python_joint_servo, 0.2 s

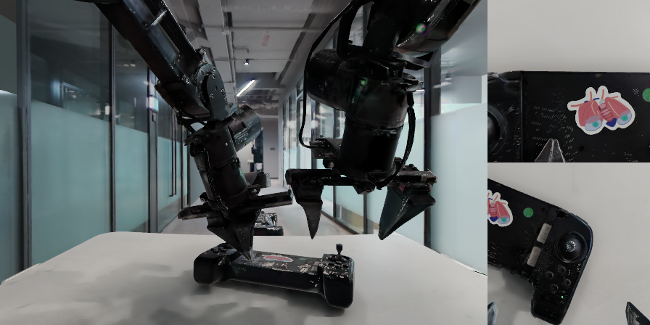R joints 29 102 60 -20 12 26, 361 -118 90, 45 4 -89, 5 -100 -2, 83. L joints -33 131 96 -30 4 -15, 433 6 42, 28 -29 -91, -34 -92 19, 0. Camera -23 7 182, 100 1 -2, 1 -100 0
right.servo_j([0.511, 1.776, 1.050, -0.356, 0.218, 0.455])
right.gripper.move(0.083)
left.servo_j([-0.573, 2.284, 1.682, -0.524, 0.068, -0.258])
left.gripper.move(0.000)

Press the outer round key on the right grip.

right.servo_j([0.541, 1.660, 1.003, -0.417, 0.249, 0.489])
right.gripper.move(0.088)
left.servo_j([-0.573, 2.210, 1.680, -0.557, 0.069, -0.259])
left.gripper.move(0.041)
